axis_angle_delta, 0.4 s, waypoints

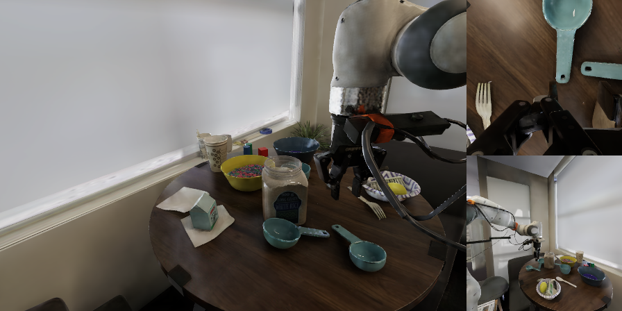R 446 175 115, -2 2 -100, 60 80 0, 45. Camera 293 622 393, 68 -62 -38, -70 -71 -8

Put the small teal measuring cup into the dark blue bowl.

position: -2.8 1.8 -0.8; rotation: -0.76 -0.64 -0.05 1.7; gripper: 4.5
